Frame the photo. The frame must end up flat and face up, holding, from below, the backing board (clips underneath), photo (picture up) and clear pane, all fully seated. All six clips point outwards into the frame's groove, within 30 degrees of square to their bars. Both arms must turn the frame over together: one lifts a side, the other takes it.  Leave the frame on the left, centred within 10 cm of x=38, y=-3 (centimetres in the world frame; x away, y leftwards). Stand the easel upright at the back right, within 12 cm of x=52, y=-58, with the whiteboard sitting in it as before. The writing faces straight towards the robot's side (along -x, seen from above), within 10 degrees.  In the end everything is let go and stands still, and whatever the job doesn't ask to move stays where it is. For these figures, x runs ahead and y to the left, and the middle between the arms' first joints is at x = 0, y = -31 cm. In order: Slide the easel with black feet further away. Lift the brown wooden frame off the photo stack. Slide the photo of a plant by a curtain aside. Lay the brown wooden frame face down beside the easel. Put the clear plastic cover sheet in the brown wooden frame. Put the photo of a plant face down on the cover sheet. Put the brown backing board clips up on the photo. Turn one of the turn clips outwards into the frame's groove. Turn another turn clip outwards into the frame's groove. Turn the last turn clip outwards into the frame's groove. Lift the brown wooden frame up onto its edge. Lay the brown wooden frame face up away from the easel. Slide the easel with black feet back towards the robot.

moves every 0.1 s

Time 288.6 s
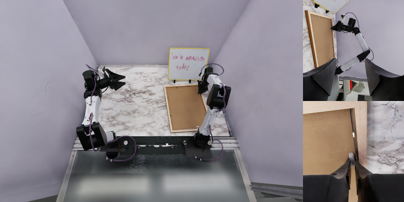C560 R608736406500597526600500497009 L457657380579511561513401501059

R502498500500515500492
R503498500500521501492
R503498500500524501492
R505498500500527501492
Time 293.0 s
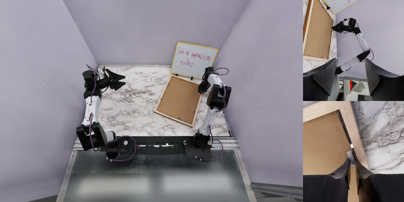C560 R610735406516596522575502434011 L457657380579511561513401501059

R499502495
R499502495
R499502495
R499502495
R499502495
R499501495
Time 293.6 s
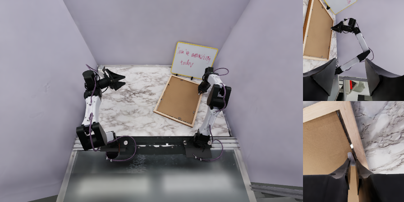C560 R610736406516596522575502434011 L457657380579511561513401501059

R499501495
R497500496497493500490
R496500497497487500490
R495499498497483500490
R494499498497480500490
R493499498497479500490
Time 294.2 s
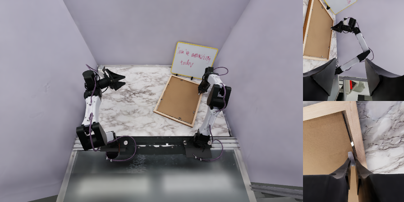C560 R610736406515596524581502442010 L457657380579511561513401501059

R492499498497478500491
R491499498497478500491
R491499498497477500492
R490499498497477500492
